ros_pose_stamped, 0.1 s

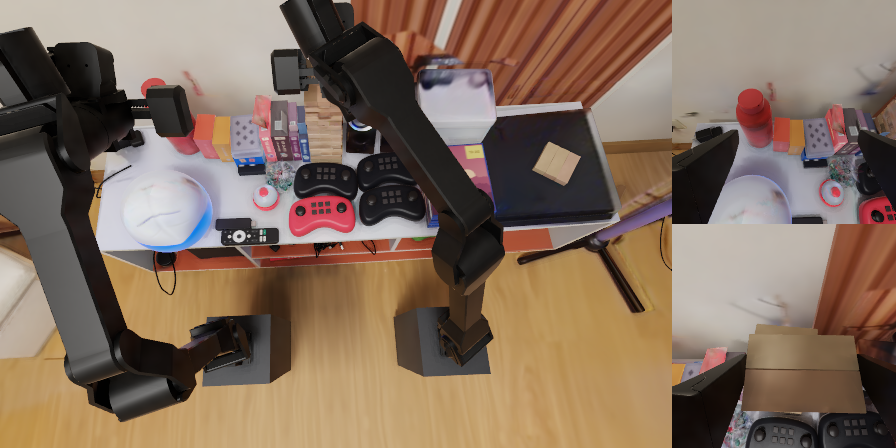R 446 5 320, 73 5 -68, 3 -100 -4, 70. L 355 288 370, 78 -2 -63, -2 -100 0, 85. Camera 12 13 810, 31 -1 -95, -4 -100 -1
right_pose: {position: {x: 0.4459, y: 0.0049, z: 0.3197}, orientation: {x: -0.917, y: -0.006, z: -0.399, w: 0.025}}
right_gripper: {position: 0.0705}
left_pose: {position: {x: 0.3551, y: 0.2881, z: 0.3701}, orientation: {x: 0.903, y: -0.009, z: 0.430, w: 0.006}}
left_gripper: {position: 0.0848}

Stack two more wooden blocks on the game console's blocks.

right_pose: {position: {x: 0.4314, y: -0.0299, z: 0.3472}, orientation: {x: -0.906, y: -0.036, z: -0.418, w: 0.048}}
right_gripper: {position: 0.0297}
left_pose: {position: {x: 0.3549, y: 0.2884, z: 0.3700}, orientation: {x: 0.903, y: -0.009, z: 0.430, w: 0.006}}
